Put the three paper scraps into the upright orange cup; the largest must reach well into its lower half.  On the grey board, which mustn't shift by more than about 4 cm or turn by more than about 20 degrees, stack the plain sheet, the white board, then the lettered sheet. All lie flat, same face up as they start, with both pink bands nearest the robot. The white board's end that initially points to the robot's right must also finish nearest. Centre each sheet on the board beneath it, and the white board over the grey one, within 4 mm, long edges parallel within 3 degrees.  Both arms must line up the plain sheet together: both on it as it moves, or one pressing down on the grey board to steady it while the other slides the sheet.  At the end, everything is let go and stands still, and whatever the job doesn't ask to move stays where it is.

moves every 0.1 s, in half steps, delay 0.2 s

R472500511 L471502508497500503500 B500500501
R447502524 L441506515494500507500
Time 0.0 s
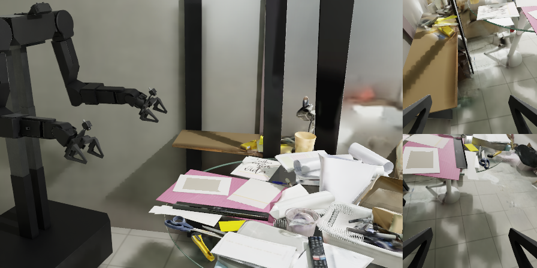C521 R398674642575551458461484410099e284653684 L451673772583552478466516407099e341653821

R426506530 L420510520492502507500
R447504519 L443508519495500504500
R455494516 L449500519495500504500
R447490519 L440498518492500506500
R433498525 L425504522492500506500
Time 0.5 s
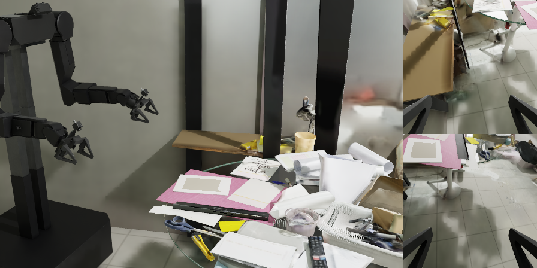C521 R386675648575551459461484409099e273653688 L438674774580554474464510407099e330653825

R446506520 L440510518496500506500
R462496513 L455502512495500504500
R470488510 L463496509493500503500
R466494512 L460502512495500504500
R466502512 L463506511
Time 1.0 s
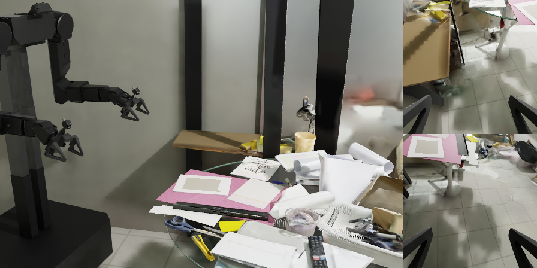C521 R374675652575551458461484409099e263652693 L425674778578555471462504408099e320652829

R476498505 L471502508497498503500
R483496505 L476502505
R484498504 L478502505495498504500
R483500505 L478504505495500504500
R483498505 L479504506
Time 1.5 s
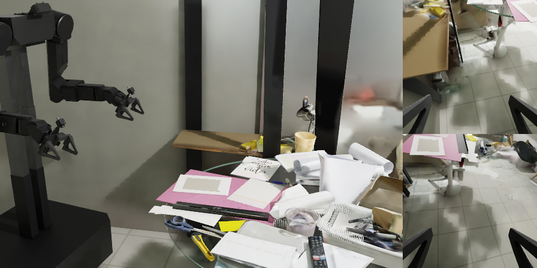C521 R368676655575551458461484409099e257651695 L419675779577556469462502408099e314651831

R483498505 L479506506
R490498502 L485504506
R496498500 L491502504
L495500504
L495502504
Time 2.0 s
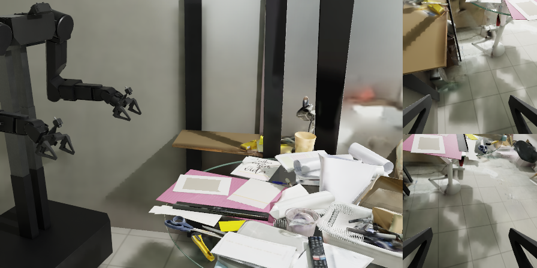C521 R365676656575551458461484409099e254650696 L417675780576557469461501408099e312650832

L494502502
L496502500
hold
hold
hold
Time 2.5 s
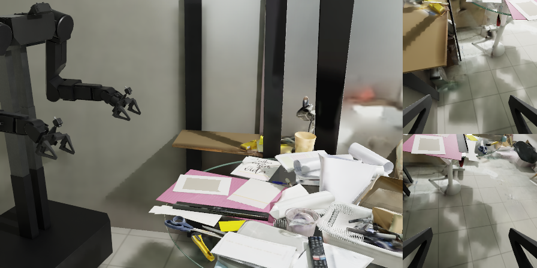C521 R365676656575551458461484409099e255650696 L416675780576557469462501408099e312650832

hold
B505500500
B510500500
B515499500
B519499500
B521499500
B521499500
B521499500
B521499500
B520498500
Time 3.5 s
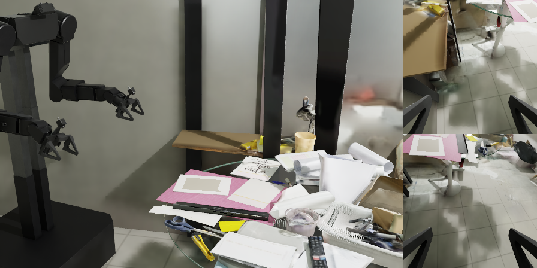C521 R371676653575551458461484409099e259650694 L422675778576557469462501408099e316650830

B520498500
B520498500
B520498500
B521498500
B521498500
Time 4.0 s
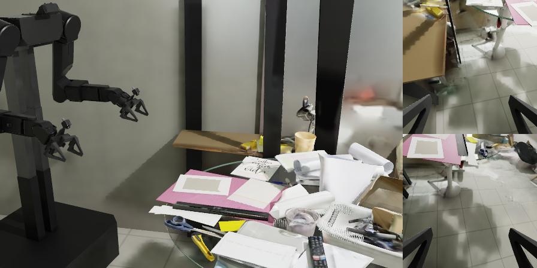C521 R376676651575551458461484409099e265650691 L427675775576557469462501408099e322650827

B521498500
B521499500
B521499500
B521499500
B521498500
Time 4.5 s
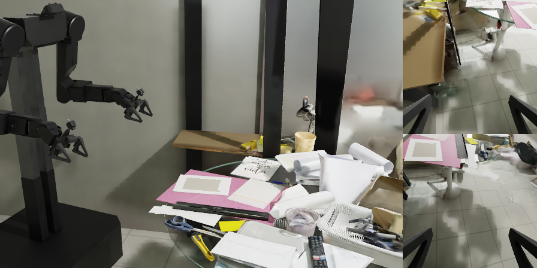C521 R382676648575551458461484409099e270650688 L433675773576557469462501408099e328650825

B520498500
B520498500
B520498500
B520498500
B521498500
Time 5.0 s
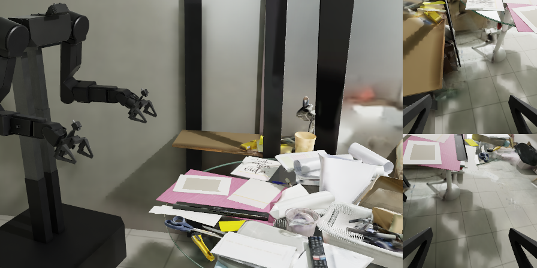C521 R387676646575551458461484409099e276650686 L438675770576557469462501408099e333650822

B521498500
B521499500
B521499500
B521499500
B520498500
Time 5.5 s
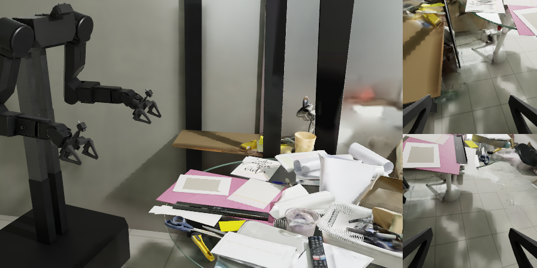C521 R393676643575551458461484409099e282650683 L444675768576557469462501408099e339650820

B520498500
B520498500
B521498500
B521498500
B521498500
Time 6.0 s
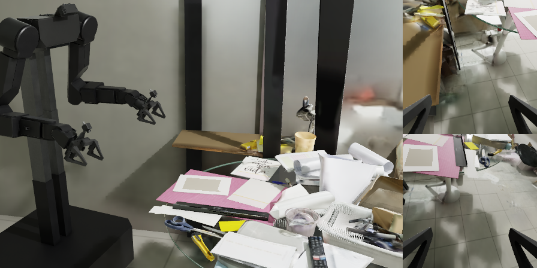C521 R398676641575551458461484409099e287650681 L449675765576557469462501408099e344650817

B521498500
B520499500
B520499500
B520499500
B521498500
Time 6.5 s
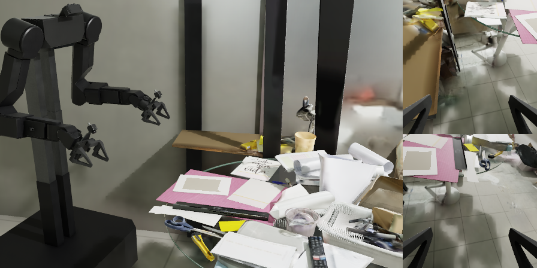C521 R404676638575551458461484409099e293650678 L455675762576557469462501408099e350650815

B521498500
B521498500
B521498500
B521498500
B520498500
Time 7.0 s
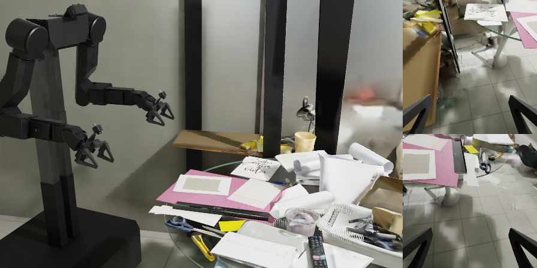C521 R410676636575551458461484409099e298650676 L460675760576557469462501408099e355650812

B520498500
B520499500
B521499500
B521499500
B521498500
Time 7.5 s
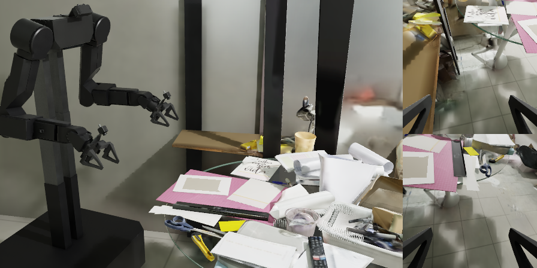C521 R415676633575551458461484409099e304650673 L466675757576557469462501408099e361650810

B521498500
B521498500
B521498500
B520498500
B520498500
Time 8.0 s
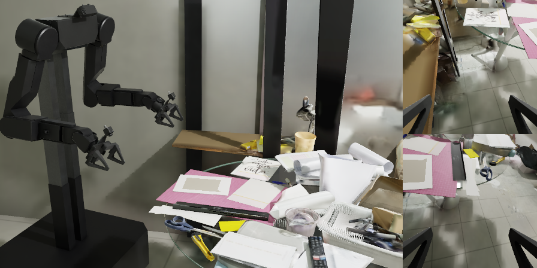C521 R421676631575551458461484409099e309650671 L472675755576557469462501408099e366650807

B520498500
B520499500
B521499500
B521499500
B521498500
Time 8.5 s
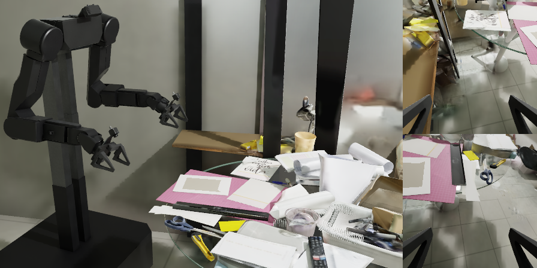C521 R426676628575551458461484409099e315650668 L477675752576557469462501408099e372650805

B521498500
B521498500
B521498500
B521498500
B520498500
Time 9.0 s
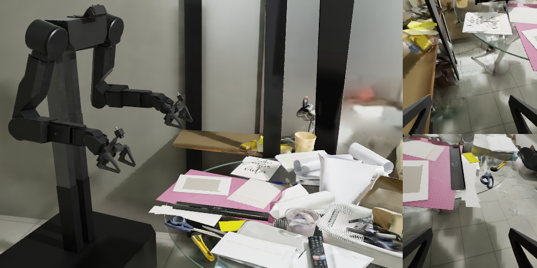C521 R431676626575551458461484409099e320650666 L482675750576557469462501408099e377650802

B520498500
B520499500
B520499500
B521499500
B521498500
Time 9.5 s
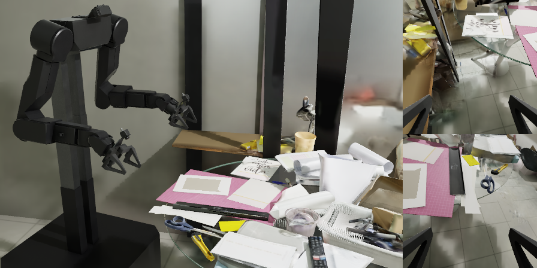C521 R437676623575551458461484409099e326650663 L488675747576557469462501408099e383650799

B521498500
B521498500
B521498500
B521498500
B520498500
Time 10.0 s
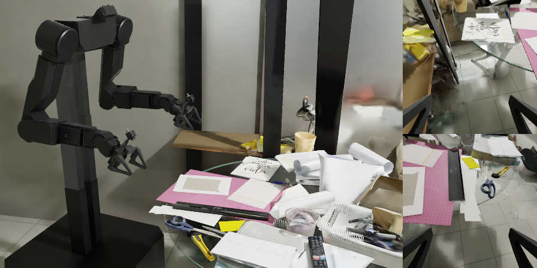C521 R442676621575551458461484409099e331650661 L493675745576557469462501408099e388650797

B520499500
B520499500
B520499500
B521498500
B521498500
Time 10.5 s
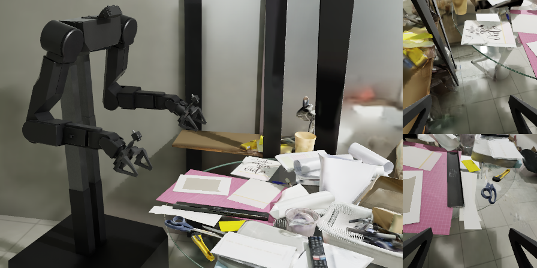C521 R448676618575551458461484409099e337650658 L499675742576557469462501408099e394650795

B521498500
B521498500
B521498500
B521498500
B521498500
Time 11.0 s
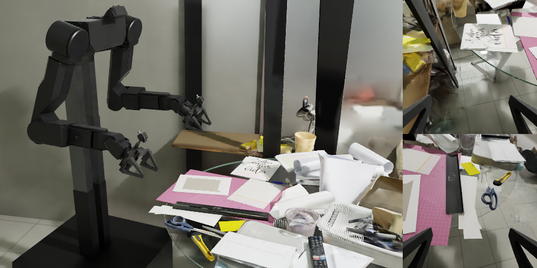C521 R454676615575551458461484409099e343650655 L505675740576557469462501408099e400650792

B520499500
B520499500
B520499500
B520498500
B521498500
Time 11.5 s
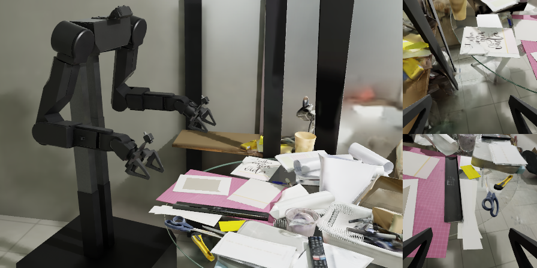C521 R459676613575551458461484409099e348650653 L510675737576557469462501408099e405650790

B521498500
B521498500
B521498500
B521498500
B521498500
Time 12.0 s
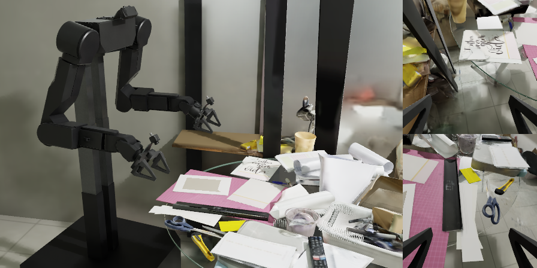C521 R465676610575551458461484409099e353650651 L515675735576557469462501408099e410650787

B520499500
B520499500
B520499500
B520498500
B521498500
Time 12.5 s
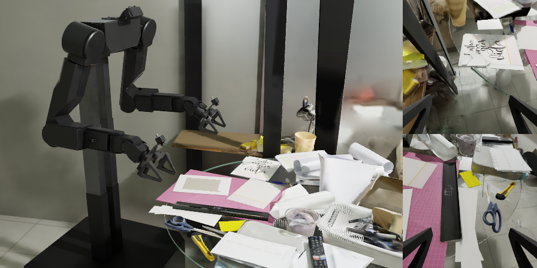C521 R471676608575551458461484409099e359650648 L522675732576557469462501408099e416650784

B521498500
B521498500
B521498500
B521498500
B521498500
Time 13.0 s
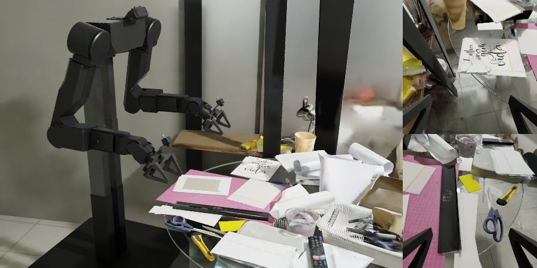C521 R476676605575551458461484409099e364650646 L527675730576557469462501408099e421650782

B521499500
B520499500
B520499500
B520498500
B520498500
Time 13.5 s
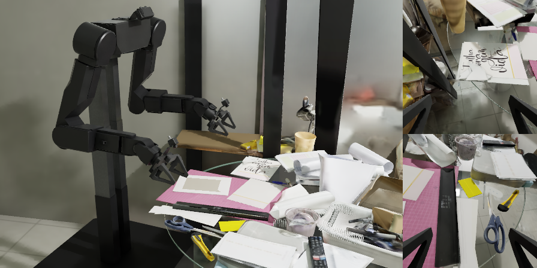C521 R482676603575551458461484409099e371650643 L533675727576557469462501408099e428650779

B521498500
B521498500
B521498500
B521498500
B521499500
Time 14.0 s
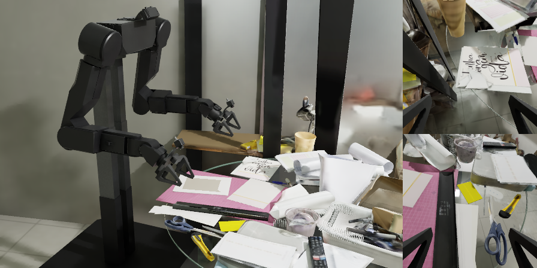C521 R487676600575551458461484409099e375650641 L538675725576557469462501408099e433650777

B521499500
B520499500
B520498500
B520498500
B520498500
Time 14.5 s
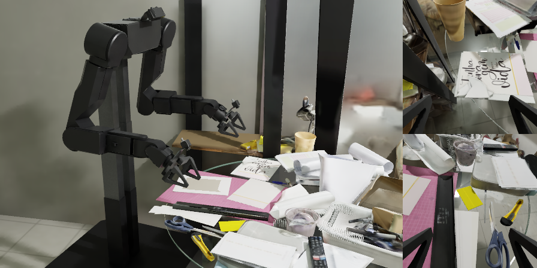C521 R493676598575551458461484409099e382650638 L544675722576557469462501408099e439650774

B521498500
B521498500
B521498500
B521498500
B521499500
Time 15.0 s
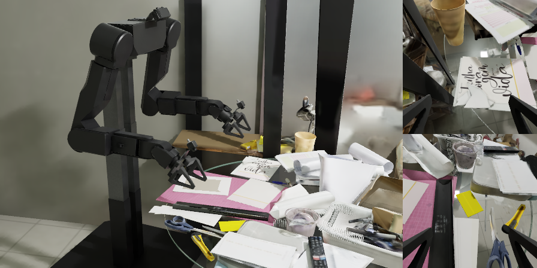C521 R499676595575551458461484409099e387650635 L549675719576557469462501408099e444650772

B521499500
B516499500
B511499500
B506499500
hold
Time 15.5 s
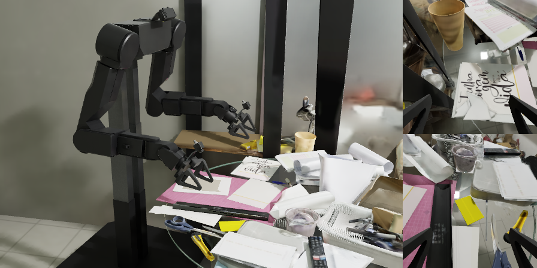C521 R504676593575551458461484409099e392650633 L555675717576557469462501408099e449650769

hold
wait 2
L500506500499492513486
L498512501500482526486
L503506492498478527493
L512496487496480523500
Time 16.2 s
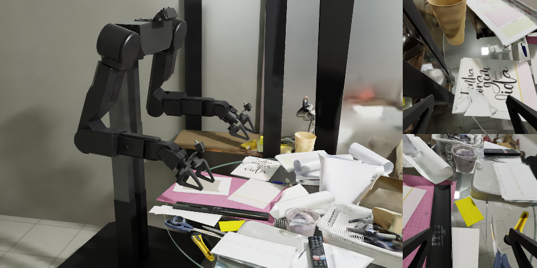C521 R504676593575551458461484409099e393650633 L553679719570566474467498405084e450651766

L512498493499480524500
L510504498502478525500
L510506494500478526500
L508510493500480526500
L507514495500480526500
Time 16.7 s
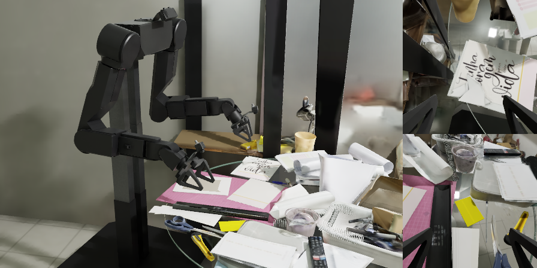C521 R504676593575551458461484409099e393650633 L553680717555582486487492401084e456654755

L505516496501478528500
L507514495501478530500e551504472
L508514493499480529500e557502481
L509514496502484527500
L510516503505482528500
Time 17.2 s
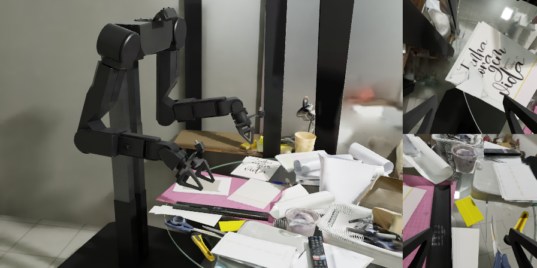C521 R504676593575551458461484409099e393650633 L552684716533594494509490401084e464656744

L508526499503480529500
L507534497502482525500
L496538480494484522500e498494384
L494534481494488518500e506492426
L502524504501492513500
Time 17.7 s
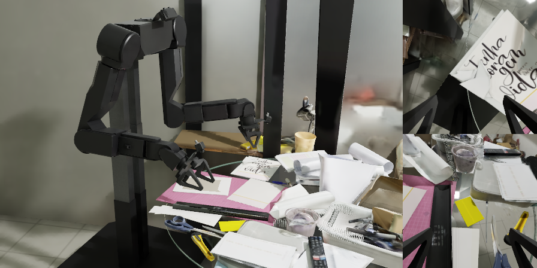C521 R504676593575551458461484409099e393650633 L552690716513599499526496403084e470656730

L505520507500490511500
L503516492500494511500
L502518488500496511500
L502516488497494510500
L500516496499496509500
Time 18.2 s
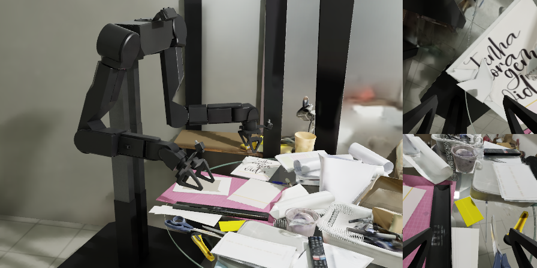C521 R504676592575551458461484409099e393650633 L553694718505600502531500405084e472655720

L502510495498496505500
L501504493
L502500495
L503500497
L503498497
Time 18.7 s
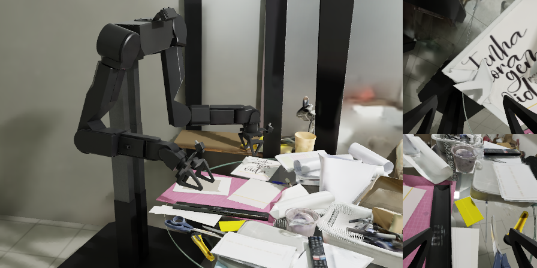C521 R504676592575551458461484409099e393650633 L552696717501600501534501406084e473654717

L504498494
L504500494
L501500497
hold
hold
hold
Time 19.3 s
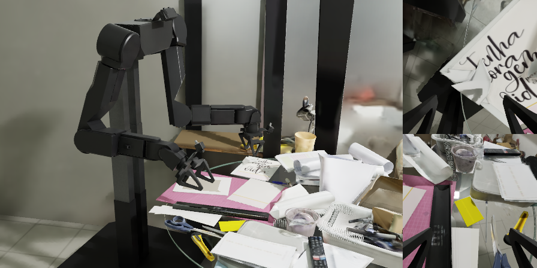C521 R504676592575551458461484409099e393650633 L553696717500600501534501406084e474654717

L498514501500504500500
L498528501
L493534503501504502500
L491532504500504504500e499508535
L494526507e501508540
L495520519505506502500
L491522519
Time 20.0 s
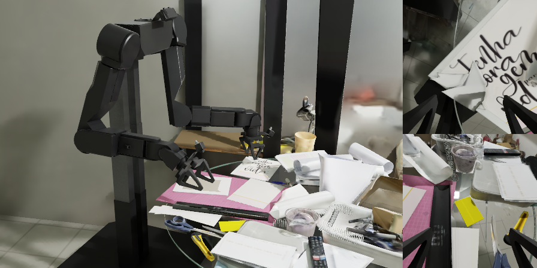C521 R504676592575551458461484409099e393650633 L554700714501600500530499405084e474654718

L489524515
L489524515e497506536
L490522517e498506542
L491520525507504501500
L492516516
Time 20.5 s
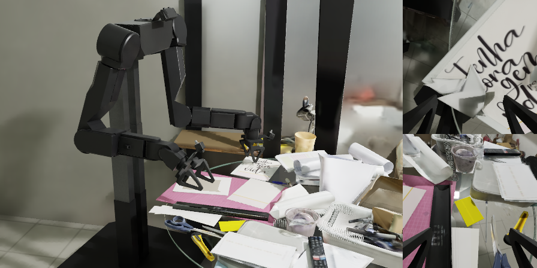C521 R504676592575551458461484409099e393650633 L553703714501600500530499405084e475654721

L489512511
L489510511
L490510513
L490508513
L490510513
L495506513
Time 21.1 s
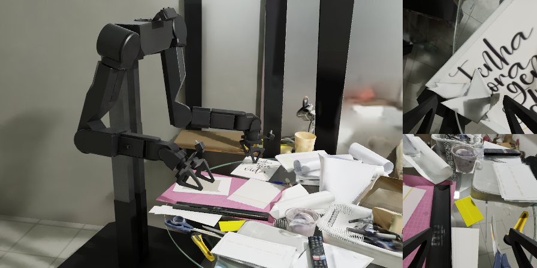C521 R504676592575551458461484409099e393650633 L553705715501600500530500404084e475655724

L499502509
hold
hold
hold
L498502501
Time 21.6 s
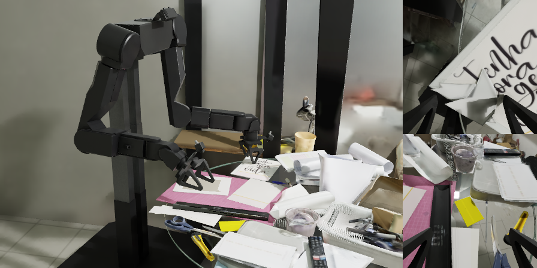C521 R504676592575551458461484409099e393650633 L552706716500600501529501404084e475655725

L498504501
hold
Le502500510
Le502500510
hold
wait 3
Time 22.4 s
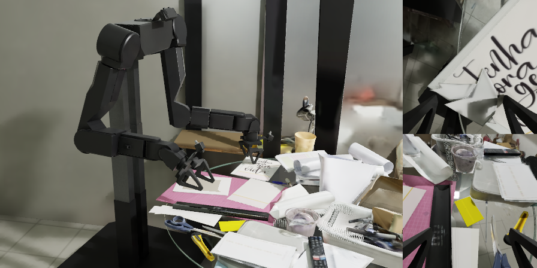C521 R504676592575551458461484409099e393650633 L553706716501600501529501404084e475655726

L498504501
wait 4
L498500501500500500495
L498496501500500500495
L498496501500500500495
L501498502500500500495e502500510
L501498502500498500495e502500510
L501498502500500500495
L500498500500500500495
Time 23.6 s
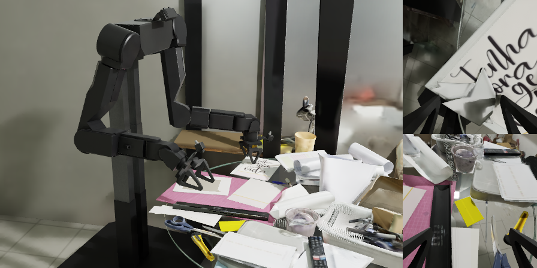C521 R504676592575551458461484409099e393650633 L553706716500600501530501405075e475655727

L500498500500500500495
L500498500500500500495
L500498500500500500495
L500498500500500500495
L500498500500500500495
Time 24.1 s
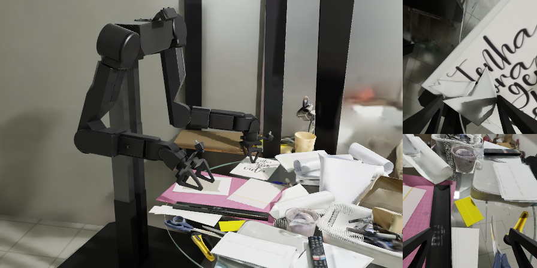C521 R504676592575551458461484409099e393650633 L552706716500600501530501404066e475655727

L501498502500500500495
L503498501499500498495
L502498499499500498495
L502498499500500500508
hold
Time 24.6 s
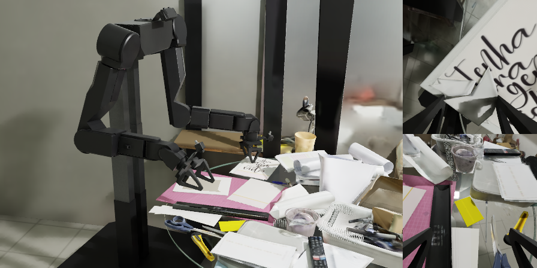C521 R504676592575551458461484409099e393650633 L552706717500600501530501404064e475655728

hold
L502494499
L502490499
L504472498
L504458498
L513448499501506480500e487504527
